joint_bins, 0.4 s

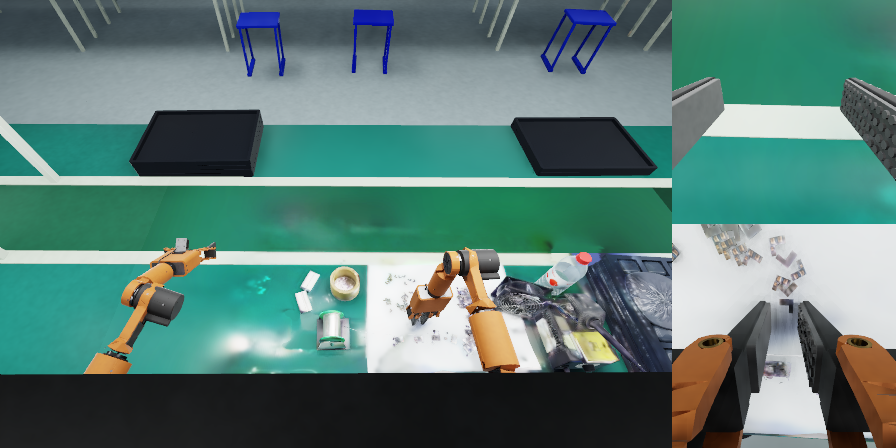R joints 113 -94 -91 -67 -3 91 -3, 378 -237 19, -1 0 -100, 9 -100 -1, 18. L joints -81 -88 104 -100 16 44 -21, 562 395 126, 75 0 -66, 1 -100 1, 72. Torso joints 56. Base. Camera 59 0 925, 59 0 -81, 0 -100 0

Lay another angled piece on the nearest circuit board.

128 128 128 130 128 126 128 69 128 128 128 128 128 128 128 255 128 128 128 128
